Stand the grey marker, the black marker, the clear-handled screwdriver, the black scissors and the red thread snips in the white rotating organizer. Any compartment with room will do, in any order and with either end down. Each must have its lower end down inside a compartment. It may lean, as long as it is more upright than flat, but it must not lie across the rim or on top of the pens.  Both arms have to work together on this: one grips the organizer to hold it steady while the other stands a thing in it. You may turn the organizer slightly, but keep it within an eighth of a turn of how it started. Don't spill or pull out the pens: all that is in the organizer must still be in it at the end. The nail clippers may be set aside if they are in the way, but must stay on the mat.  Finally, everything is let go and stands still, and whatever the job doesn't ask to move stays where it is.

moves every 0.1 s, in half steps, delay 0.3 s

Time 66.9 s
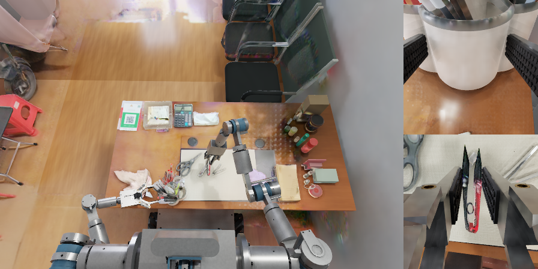C566 R509820347480597487598520498019e556760293 L447828308591533524526500403074e403791220

R491494482501488511490
R490494484504488511490
R488490480504484514490e523522488
R488490477506484515490e526522490
R494494485504490511490
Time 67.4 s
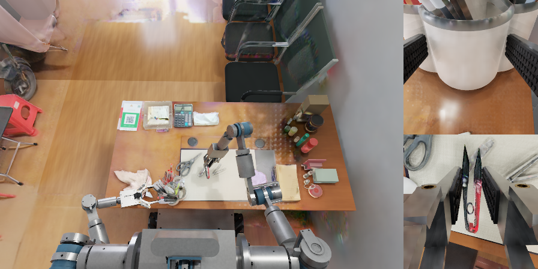C566 R506818342471595487594531512019e558765290 L447828308591533524526500403074e403791220

R491494482504488511490
R488490480507484514490
R487490479506484515490
R492494485502490510490
R492492485505490509490
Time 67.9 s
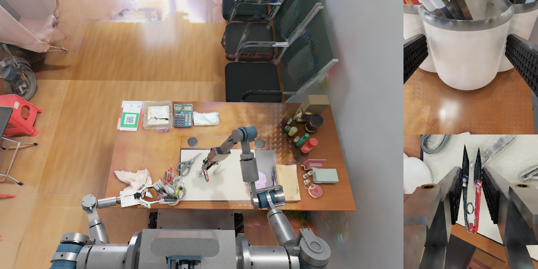C566 R502815337461591487587541526019e562770287 L447828308591533524526500403074e403791220

R487488479508484515490
R486490476509484518490e524520484
R493494486505490509490e522512492
R493494486505490509490
R490488481508486515490
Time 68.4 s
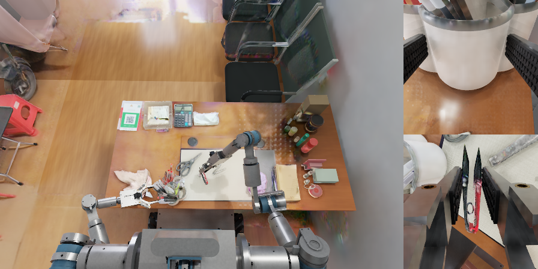C566 R499812332451586486577550540019e564774282 L447828308591533524526500403074e403791220

R486488476510484516490
R488488480512484517490
R487488479512484517490
R488490480510486516490
R488488480512486517490
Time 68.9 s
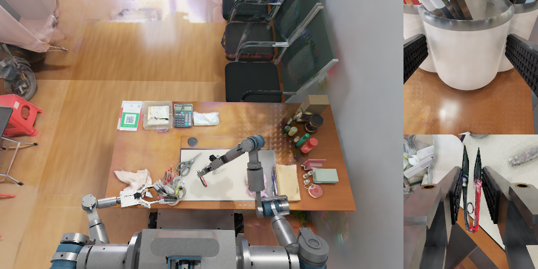C566 R496809327443581486564555554019e568778278 L447828308591533524526500403074e403791220

R488486480513484519490
R490490481513486516490
R488488480516486518490
R485484474519482524490
R486482473521482525490
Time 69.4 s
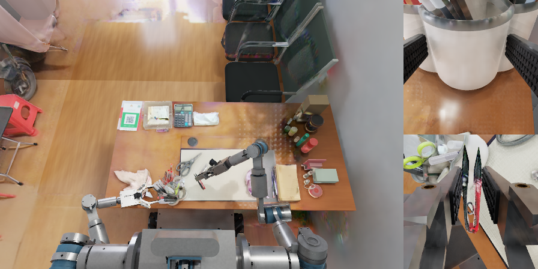C566 R493806322433573486547556568019e571782271 L447828308591533524526500403074e403791220

R486482476521482525490
R486482476522484524490
R488482477522486524490
R487482479524486525490
R487482479524486525490
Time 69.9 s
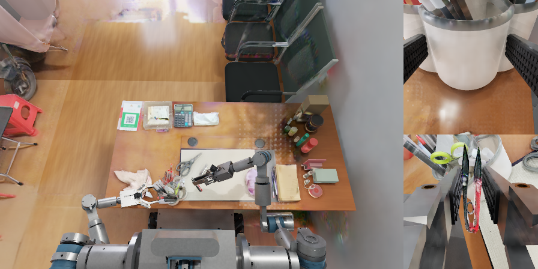C566 R489801315420559487522548585019e574787262 L447828308591533524526500403074e403791220

R488482480525488523490
R488480480526488525490
R489480478526490525490
R489482478526492525490
R488482480526492525490
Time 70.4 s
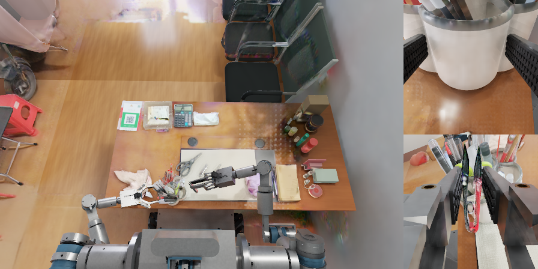C566 R486796310410542489501527596019e576791251 L447828308591533524526500403074e403791220

R488482480526492525490
R488482480528494523490
R488482480528496523490
R493488489514498514490
R500496497
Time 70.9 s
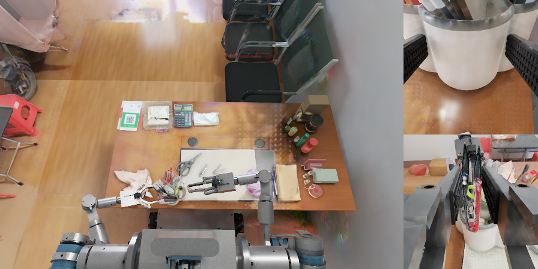C566 R483791305403524490490499599019e576792241 L447828308591533524526500403074e403791220

R500500500
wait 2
R488500498
R477502496503500497490
R471502497
R474502497503500500490
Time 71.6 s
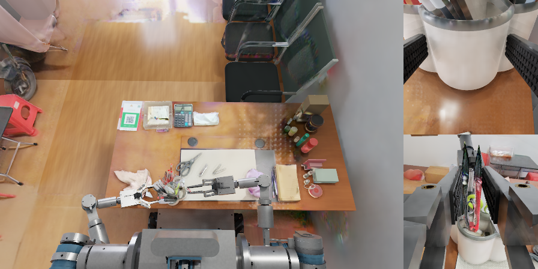C566 R482790303402519491490492599019e575793237 L447828308591533524526500403074e403791220

R474504497503500500490
R474508497504500498490
R474510497
R478508498
R487516500
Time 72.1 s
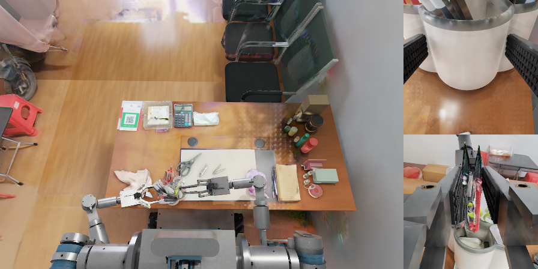C566 R475791303403521492490489599019e572793236 L447828308591533524526500403074e403791220

R493524502
R497526503501500498490
R500526503
R502528504
R502528504
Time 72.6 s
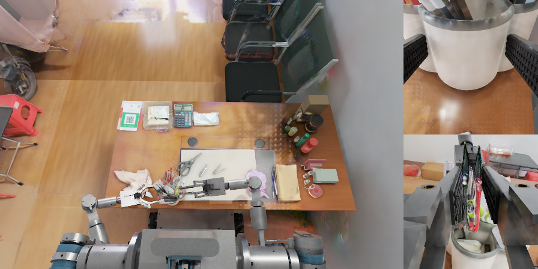C566 R472795303403521492489488599019e571792235 L447828308591533524526500403074e403791220

R502516501
R502514501
R502518501
R502520501
R502516501
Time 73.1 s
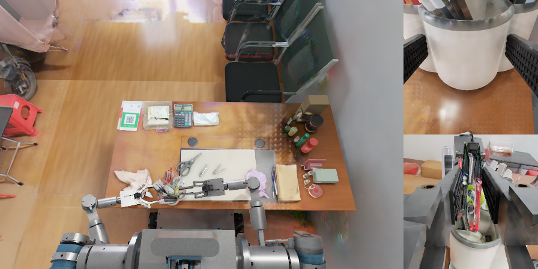C566 R471801303403521492489488599019e571793235 L447828308591533524526500403074e403791220

R502514501
R502514501
R502512501
R500510500
R502510501
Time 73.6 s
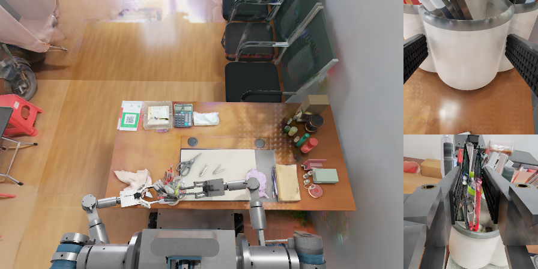C566 R472805304403521492489488599019e572793235 L447828308591533524526500403074e403791220

R502510501
R500508500
R500506500
R502506501
R502506501
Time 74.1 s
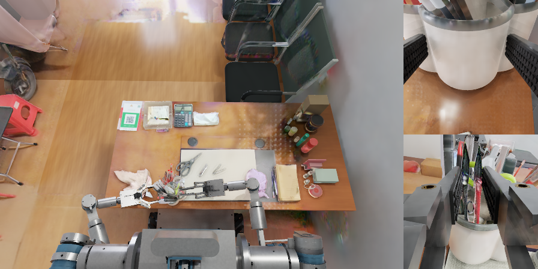C566 R472808304403521492489488599019e572793235 L447828308591533524526500403074e403791220

R500506500
R500506500
R500504500
R500504500
R500506500
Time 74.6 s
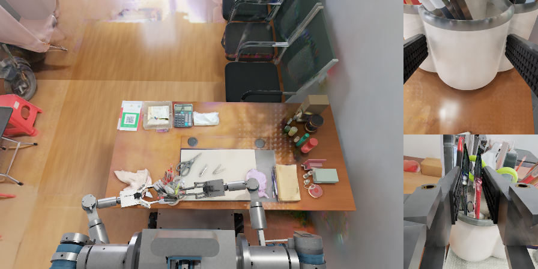C566 R472809304403521492489488599019e572793235 L447828308591533524526500403074e403791220

R502506501
R502504501
R500504500
R500504500
R500506500
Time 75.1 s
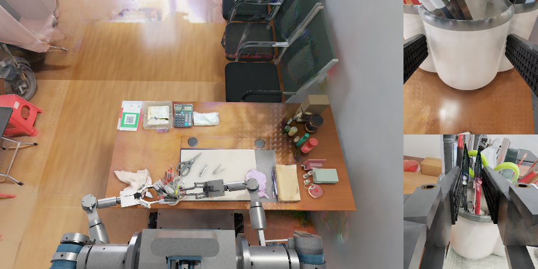C566 R472810304403521492489489599019e572793235 L447828308591533524526500403074e403791220

R499506502
hold
hold
hold
hold
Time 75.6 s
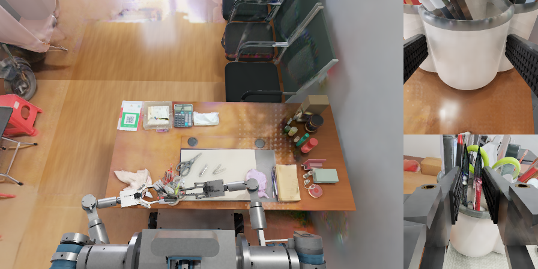C566 R472812304403521492489489599019e572793235 L447828308591533524526500403074e403791220

R500500500500500500514
R500500500500500500510
R500500500500500500509
hold
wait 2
R529480503
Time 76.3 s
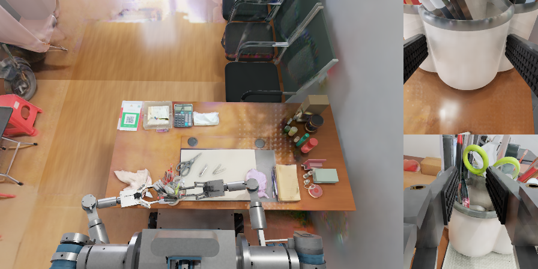C566 R472812304403521492489488599027e573793235 L447828308591533524526500403074e403791220

R557460506
R544448541507498488509
R517440571513494475509
R500434588520490470506
R494436591518488468500
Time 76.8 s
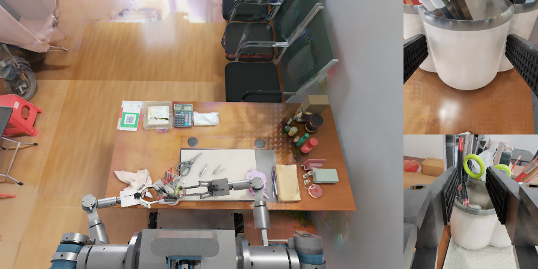C566 R480806308404525492488488599030e575791242 L447828308591533524526500403074e403791220

R491436592518486468500
R491436592518486468500
R493434593517486467500
R493434590516484469500
R495458553510492482500
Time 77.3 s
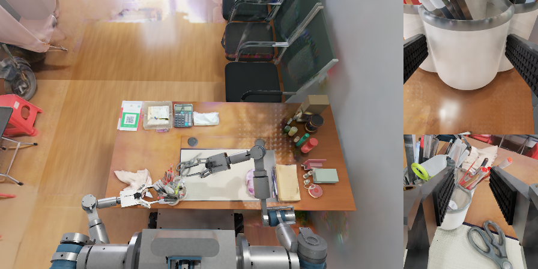C566 R479789331416553488473479594035e574780275 L447828308591533524526500403074e403791220

R497484516504498495500
hold
hold
hold
R493516499501500496500e493498499
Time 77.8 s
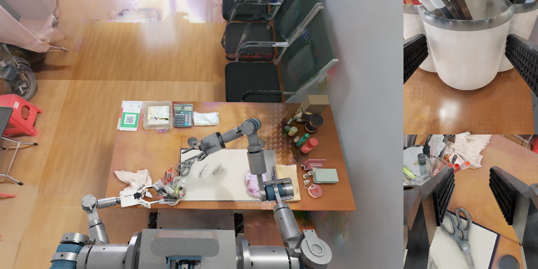C566 R477780342425564486464477590035e570764295 L447828308591533524526500403074e403791220

R475556495504496483500e473494501
R461604491508490465500e449484502
R456634487514484452500e429478501
R469646490522482445500e421474494
R493636499529480443500e422476490
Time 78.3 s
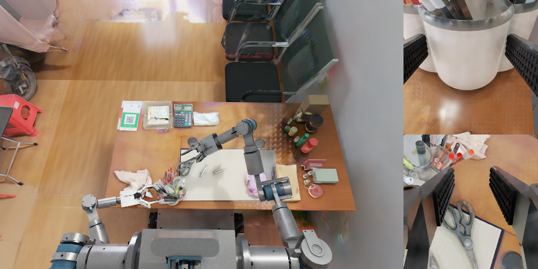C566 R472796341439578486455481587035e562761294 L447828308591533524526500403074e403791220

R512612510530478445500e429474488
R520576517527482455500e444476490
R516540516517488473500e465486492
R506514508506494489500e487494497
hold
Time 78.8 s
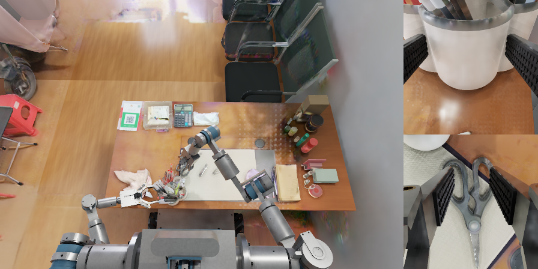C566 R472824342480598499435487575035e548757293 L447828308591533524526500403074e403791220

hold
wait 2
R498508499
R497514500
R496514502498502499500
R496512502
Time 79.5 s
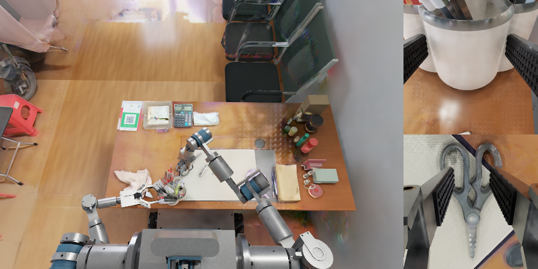C566 R473827343484599502432488573035e544755292 L447828308591533524526500403074e403791220

R496510502
R497510500
R497508500498500499500
R497508500
R496506502
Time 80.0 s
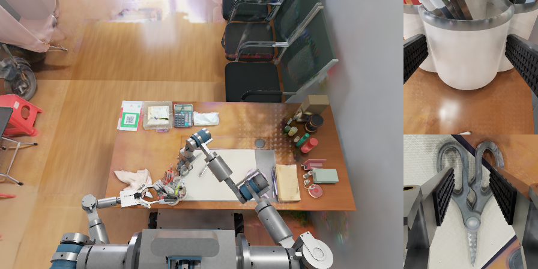C566 R473830344485599501433489574035e543754292 L447828308591533524526500403074e403791220

R499506502
R499506502
R499506502498500499500
R498504499
R497504500
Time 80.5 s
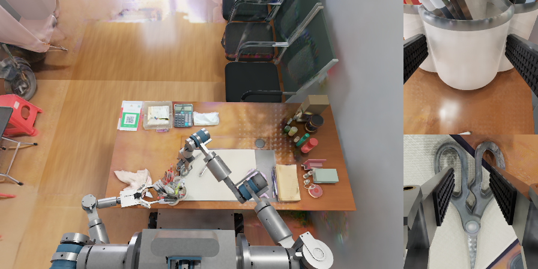C566 R472832344485599500433490574035e542753292 L447828308591533524526500403074e403791220

R497504500
R500504500
R500504500
R500504500
R498504499
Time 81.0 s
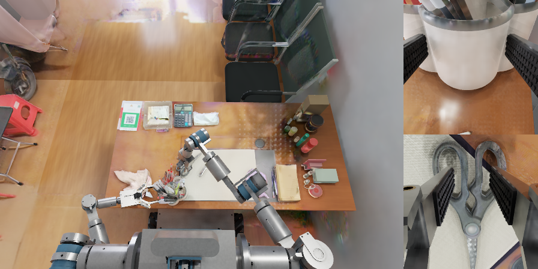C566 R472833344486599500433491574035e541753292 L447828308591533524526500403074e403791220

R500504500
R500506500
R500506500
hold
hold
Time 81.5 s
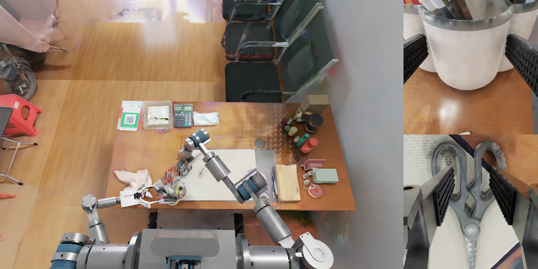C566 R472834344486599500433491574035e541753292 L447828308591533524526500403074e403791220

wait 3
R497502497
R495502496500500497500
R497506497e503486515
R497510503
R500516503
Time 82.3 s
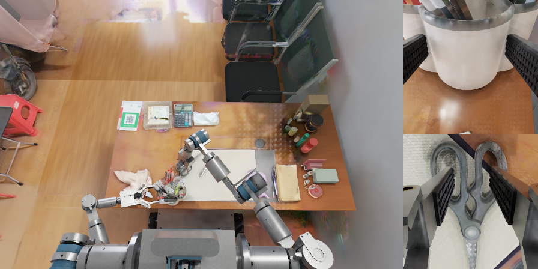C566 R471836343487599499433492574035e541753292 L447828308591533524526500403074e403791220

R500516500
R500510500
R500506500
R500502500500500500465
R500500500500500500464
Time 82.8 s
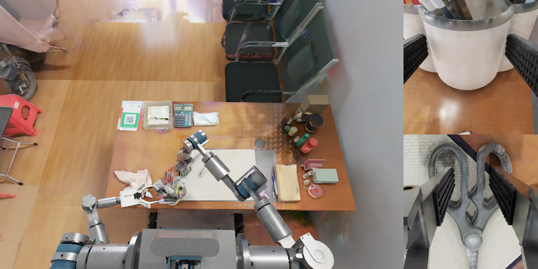C566 R471838343487599500432492573035e542751294 L447828308591533524526500403074e403791220

R500500500500500500475
R503496500500500500476
R502500501500500500476
R500500500500500500476
R501456498
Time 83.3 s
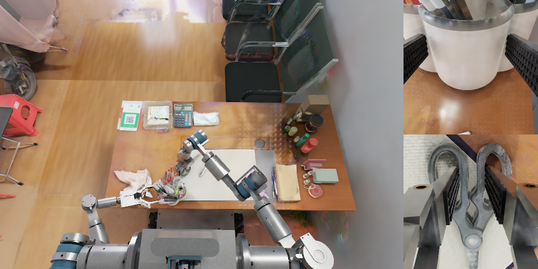C566 R470838343487599500432491573025e542751294 L447828308591533524526500403074e403791220

R501412498497500503490
R504406498492504516490
R509416492487506525490
R515436489481506529490
R512446489480506530490
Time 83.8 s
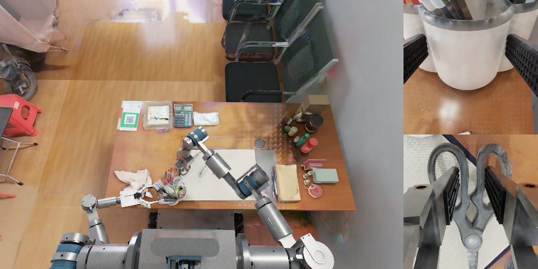C566 R470823342482598497433489573025e546751296 L447828308591533524526500403074e403791220

R515450489480508530490e538526495
R512450486480506530490e530526491
R512452486479506529490
R512450489479506529490
R512448489479506529490
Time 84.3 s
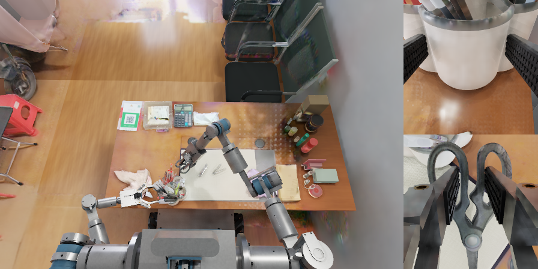C566 R473808339455588482441486579025e558756298 L447828308591533524526500403074e403791220

R510448488479504529490
R510448488477504528490
R513448487477504528490
R513448487477504528490
R512448489477504528490
